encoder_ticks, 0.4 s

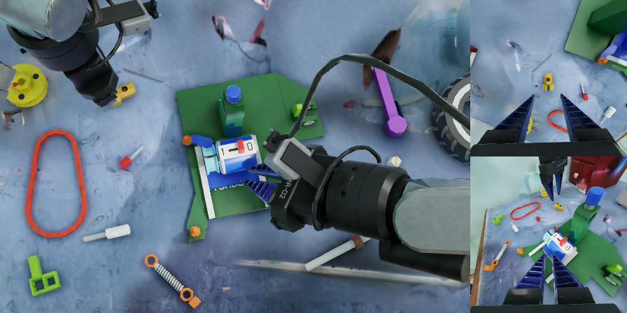R joints 83 -147 -60 -127 42 11 38, 340 -43 86, 32 75 -58, 89 -45 -9, 16. L joints -65 34 -26 -64 56 99 121, 490 174 65, 6 -16 -99, -86 -51 3, 55. Camera 155 -2 858, 27 -3 -96, -1 -100 3
2989,376,1371,597,2523,2175,2480,16,1307,2437,1754,1320,2682,3170,3428,55

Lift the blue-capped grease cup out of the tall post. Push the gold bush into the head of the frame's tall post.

3246,417,1339,480,2792,2580,2476,45,1307,2437,1754,1320,2682,3170,3428,55
